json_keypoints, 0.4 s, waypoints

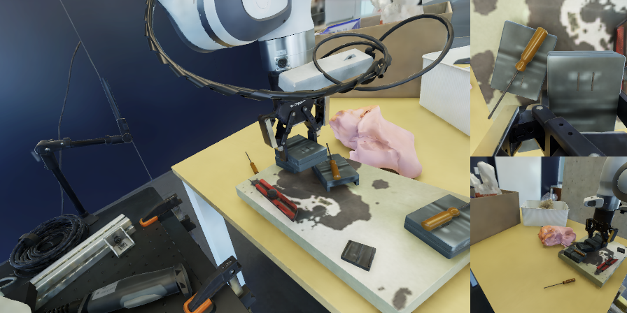R 589 -65 126, 0 -3 -100, -98 20 -1, 66. Camera 294 -361 377, 39 78 -49, 81 -55 -22
{"arm": {"points": [588.4, -60.9, 246.4, 630.9, -73.1, 126.8, 546.4, -55.9, 126.1]}}

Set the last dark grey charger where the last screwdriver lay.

{"arm": {"points": [618.9, -198.7, 232.4, 641.4, -204.4, 112.5, 596.6, -192.6, 112.4]}}
